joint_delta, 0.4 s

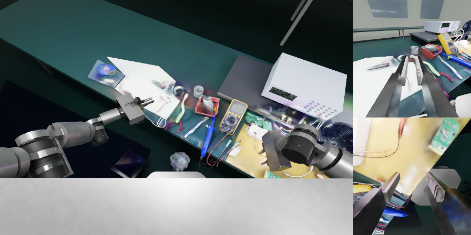R joints 109 -67 37 96 30 -90 -40, 278 -392 104, -1 1 -100, -100 0 1, 41. L joints -115 -98 151 -6 0 -52 -19, 557 130 158, 56 -80 -22, -82 -57 1, 12. Torso joints 33. Base. Camera 83 2 869, 47 0 -88, 0 -100 0

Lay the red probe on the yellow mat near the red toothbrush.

R582418435328530572302499 L500500500500500500500499 B500500500
